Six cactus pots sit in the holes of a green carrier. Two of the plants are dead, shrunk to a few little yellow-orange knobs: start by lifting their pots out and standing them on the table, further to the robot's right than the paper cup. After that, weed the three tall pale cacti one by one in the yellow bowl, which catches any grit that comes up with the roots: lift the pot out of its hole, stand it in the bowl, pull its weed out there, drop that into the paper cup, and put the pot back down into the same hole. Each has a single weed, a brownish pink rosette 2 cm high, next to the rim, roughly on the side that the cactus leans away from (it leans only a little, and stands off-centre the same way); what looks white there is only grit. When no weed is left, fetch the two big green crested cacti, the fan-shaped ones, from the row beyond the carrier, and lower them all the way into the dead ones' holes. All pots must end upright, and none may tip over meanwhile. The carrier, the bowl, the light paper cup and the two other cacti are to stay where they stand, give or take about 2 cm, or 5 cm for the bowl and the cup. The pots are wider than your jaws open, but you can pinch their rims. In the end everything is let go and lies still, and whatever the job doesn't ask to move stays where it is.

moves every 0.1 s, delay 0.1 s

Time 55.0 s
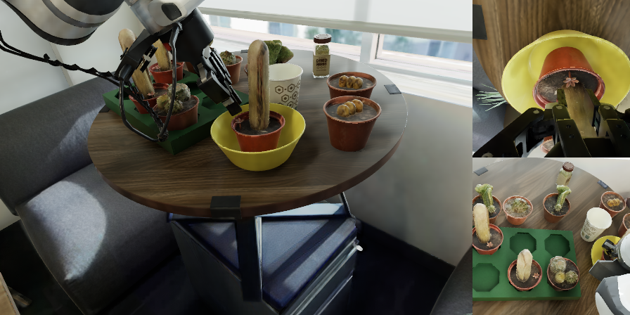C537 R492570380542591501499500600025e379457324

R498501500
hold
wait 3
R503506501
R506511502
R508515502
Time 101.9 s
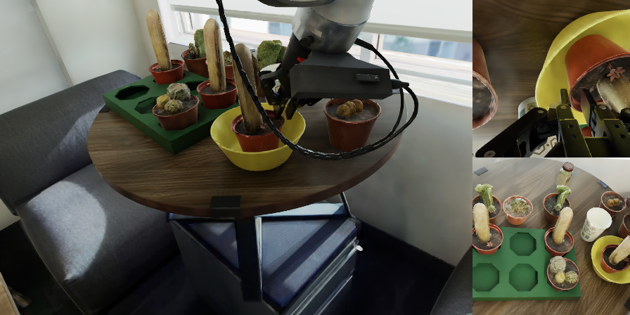C537 R512577382472589537404478481019e420484325

R495472473502492491500
R491482476502492492500
R485492480502492492506
R482499485502493492506
R481502488502494492505
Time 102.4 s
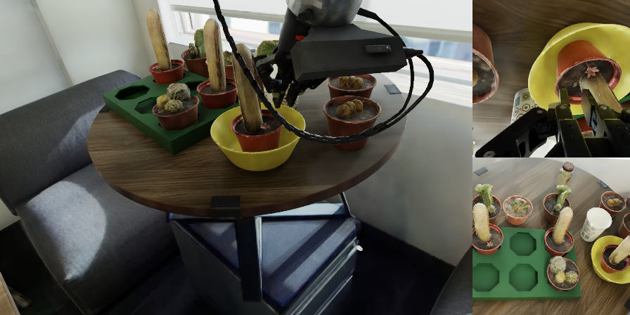C537 R512567375477590537404486474020e415478322

R482502490502494492500
R487500492502496494500
R490501495502497495500
R493502497502498496500
R495505499502498496500
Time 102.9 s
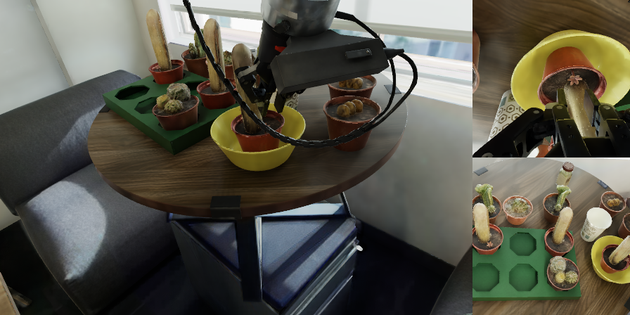C537 R506569372482591538406495467025e407471321

R495506500502498496500
R496506500502497496500
R497503500501498497500
hold
R502498500
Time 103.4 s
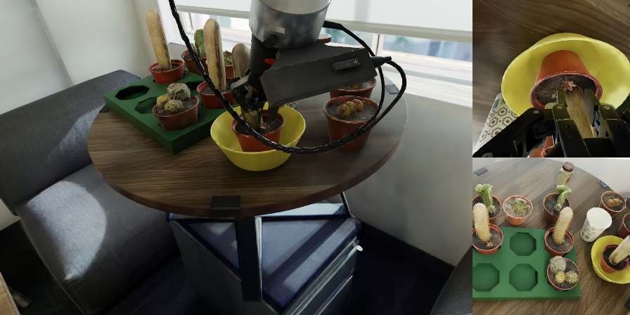C537 R503572371484591538406498465025e405469321

R503497500
R504497500
R504497500
R503498500
R502499500
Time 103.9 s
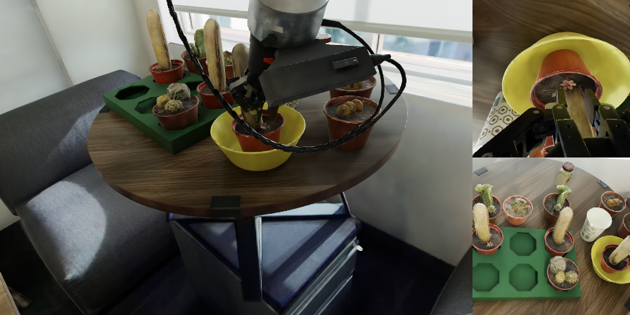C537 R503571372485591539406499465025e405469320

hold
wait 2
R500506503
R500511506
R499515507
R499516507
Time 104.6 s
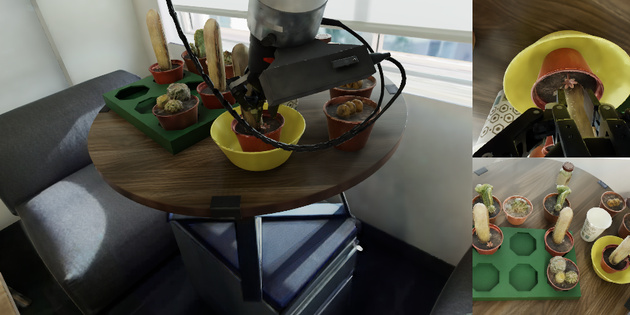C537 R503571372485591539407500465025e405469320

R499517505
R500516504
R500516503
R501516503
R501515503
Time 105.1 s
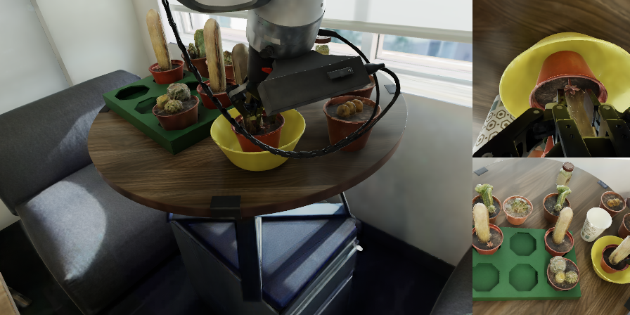C537 R503575373485591539406500465025e406469320

R501514503
R501511503
R501508503
R501507503
R501506503
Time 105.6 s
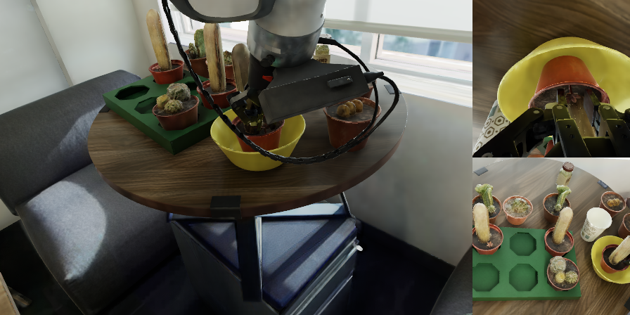C537 R503578373485591539406500465025e406470320

R501505503
R501504502
R501502501
hold
R502499499
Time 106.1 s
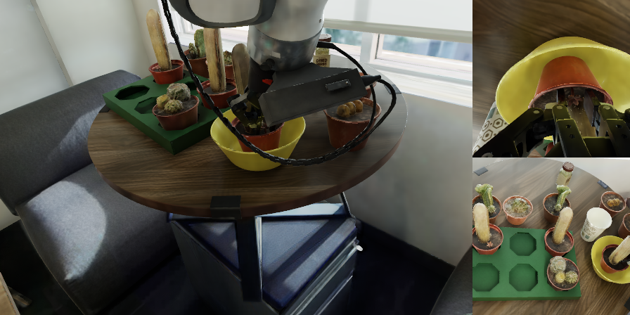C537 R503579374485591539407499464025e407471321

R502498499
R501498500
hold
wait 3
R499500501501500500474
R499500501501500500474
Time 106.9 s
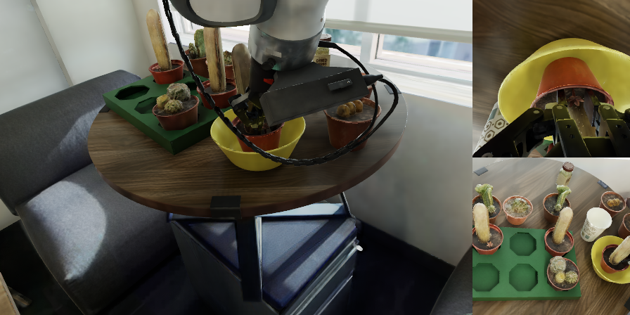C537 R503579374485591539406500465024e407471321

R499500500500499500477
R499500500500499500486
R499500500500500500494
R499500500500500500494
R499500500500500501494
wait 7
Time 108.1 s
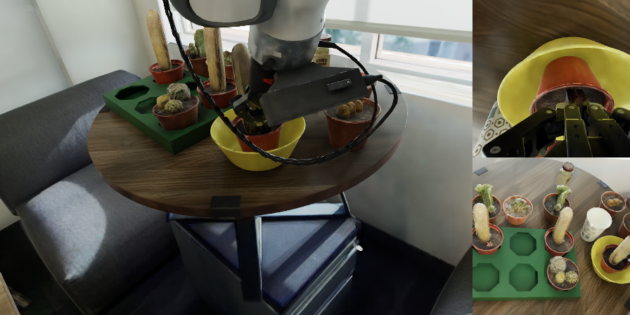C537 R503579374485591539407500464006e407471321

hold
hold
hold
R501496499
R501492499
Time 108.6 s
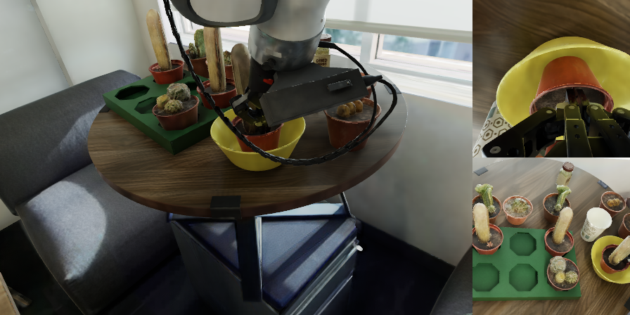C537 R503579374484591539407499464006e407471321

R502484498
R502478497
R506474497
R509471497
R517470501
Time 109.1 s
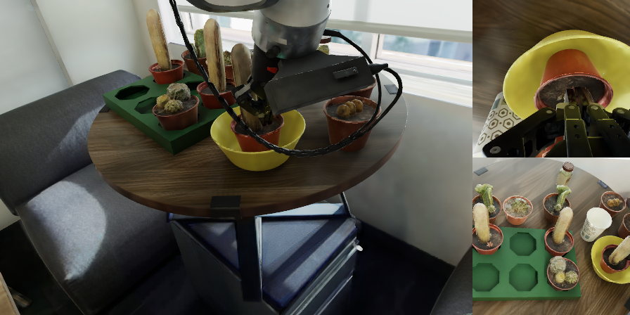C537 R504574375484590540407499463006e407471321

R525471504
R531474512
R536480519497502499494
R530490518497501499494
R525495528496502499494
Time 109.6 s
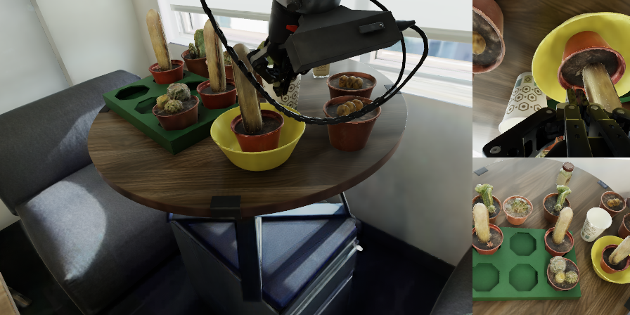C537 R512562378485590541407500464006e410473322

R520496535495504499494
R516495536494504499494
R510496540494505499494
R506498542494505499494
R503501542494505499494
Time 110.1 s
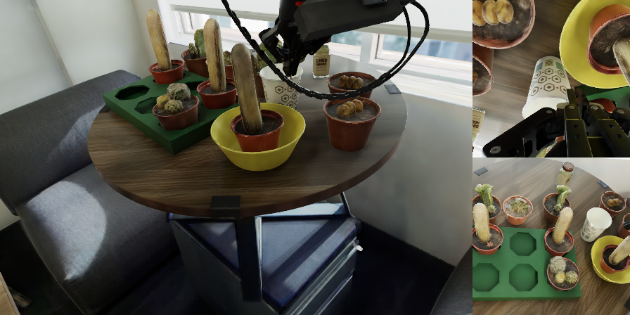C537 R517560392486591538406500467006e414478327

R501505540495505498494
R501508535495505498494
R503509528496505497494
R504508522496505497494
R505507517496504497494
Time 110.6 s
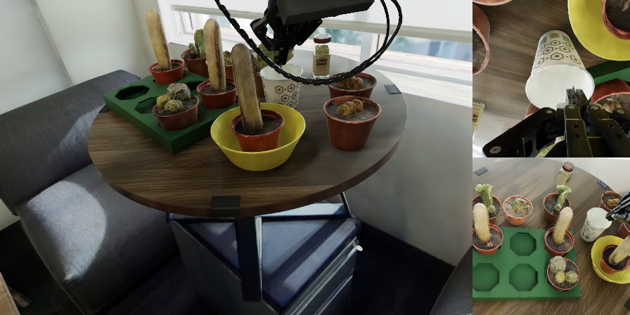C537 R514561406487593535404498471006e415481333

R507505511497504497494
R507506508497503496494
R507507506498503496494
R507509506498503497494
R505510506498503497494
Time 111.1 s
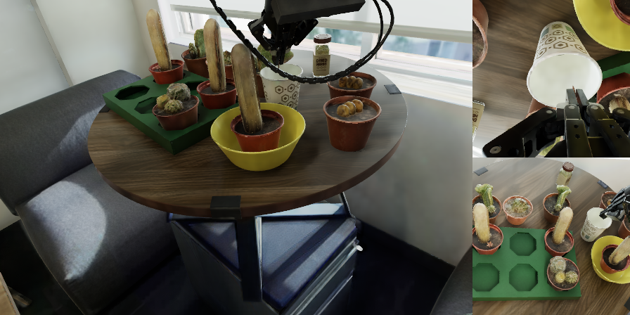C537 R514563411488593534404497473006e415482335

R505510507498502497494
R505509507498502497494
R505507505498502497494
R506505502498502497494
R506503501498502496494
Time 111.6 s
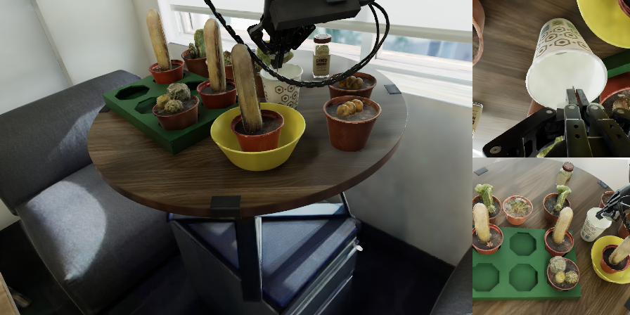C537 R513565413487593534404497473006e416483336

R507502500498502496494
R506502500498502496494
R505502500498502497494
R503502500498502498494
R501502500
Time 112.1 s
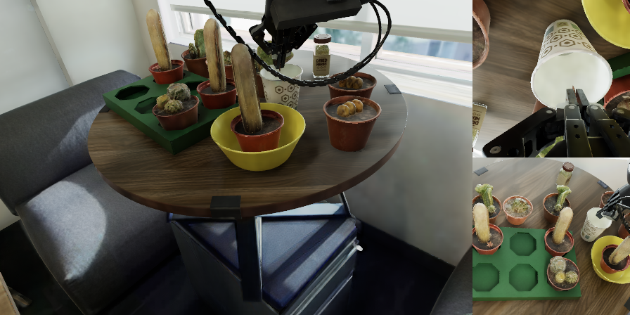C537 R514565413490594534404499474006e416483337

R500502499
R500501498
R500501498
hold
hold
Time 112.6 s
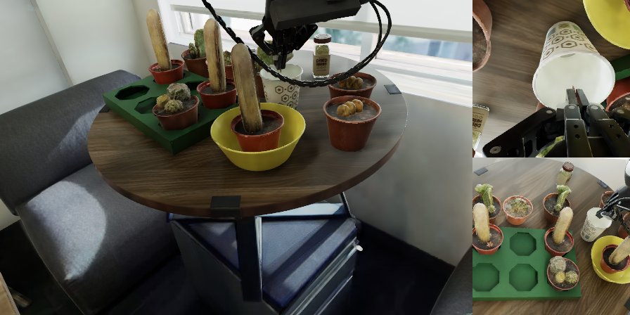C537 R515566413491594533403499475006e416483337

hold
hold
R499499500500500500520
R499498500500500500520
R499498500500500500519
R499498500500500500511
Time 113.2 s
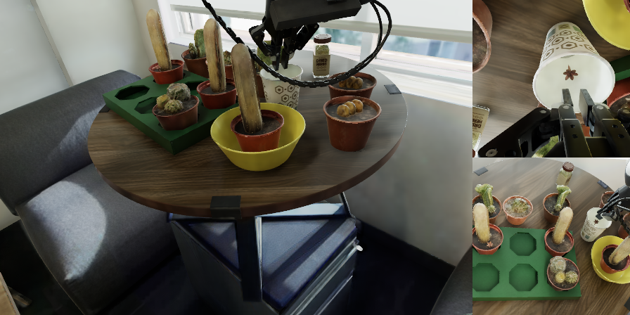C537 R515566413491594532403499475019e416483337

R499497500
R499497500
R499490495500500501494
R500484490500501503494
R501483475501502508495
